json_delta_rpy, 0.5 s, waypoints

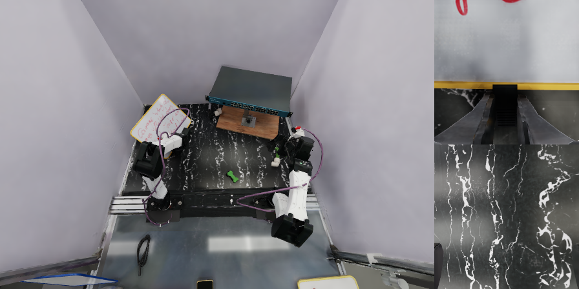R 263 -308 209, 85 21 -48, -1 -91 -42, 90. L 327 286 30, 28 64 -72, 92 -39 1, 13. Camera -157 6 965, 49 0 -87, -1 -100 -1

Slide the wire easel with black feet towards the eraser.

{"right": {"position": {"x": 0.0, "y": 0.0, "z": 0.1}}, "left": {"position": {"x": -8.1, "y": -11.9, "z": -6.0}, "rotation": {"roll": -3.1, "pitch": 2.6, "yaw": 0.1}, "grip": 0.00}}
